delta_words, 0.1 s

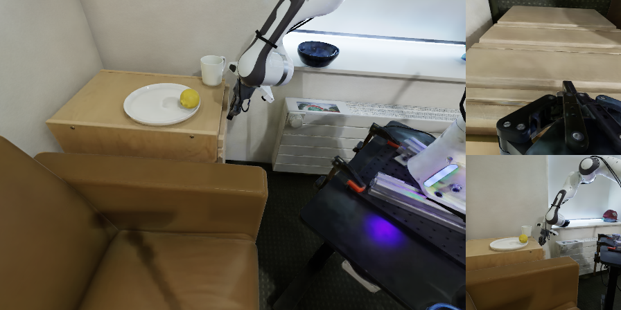R 20 535 758, -32 95 1, -2 1 -100, 0. Camera 662, 4 70 71, 100 -6 0

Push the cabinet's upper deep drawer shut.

R left 17 up 2 away 4 tipnear 1 cw 1 tipleft 1 open 1
